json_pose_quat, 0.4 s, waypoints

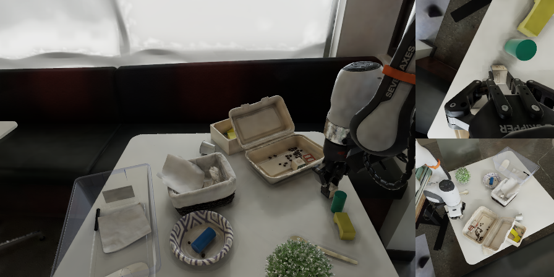R 395 -146 28, 1 0 -100, 44 90 1, 30. Camera 275 467 581, 56 -61 -56, -77 -64 -8
{"arm": {"position": [0.395, -0.146, 0.028], "rotation": [0.005, 0.225, 0.974, 0.002], "gripper": 0.030}}

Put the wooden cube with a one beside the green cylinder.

{"arm": {"position": [0.395, -0.147, 0.028], "rotation": [0.004, 0.226, 0.974, 0.002], "gripper": 0.042}}
